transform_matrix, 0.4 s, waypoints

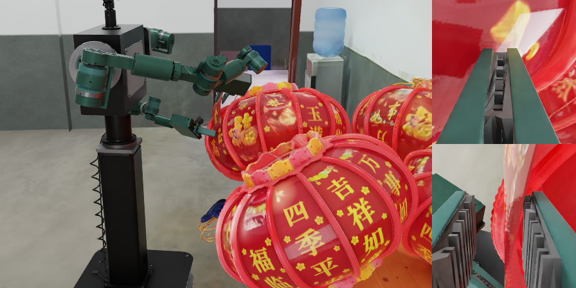R 336 141 432, -36 57 -74, 93 27 -24, 20. L 311 95 301, 94 -33 -10, -21 -78 59, 0. Camera 520 -1777 943, -10 93 -34, 99 10 0
right matrix: -0.057 0.932 -0.358 0.336 0.775 0.267 0.573 0.141 0.629 -0.244 -0.738 0.432; gripper: 0.020
left matrix: 0.269 -0.208 0.940 0.311 0.539 -0.777 -0.326 0.095 0.798 0.595 -0.097 0.301; gripper: 0.000

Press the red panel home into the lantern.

right matrix: -0.058 0.932 -0.359 0.345 0.776 0.268 0.571 0.126 0.628 -0.245 -0.738 0.450
left matrix: 0.267 -0.204 0.942 0.310 0.537 -0.780 -0.321 0.094 0.800 0.592 -0.099 0.300
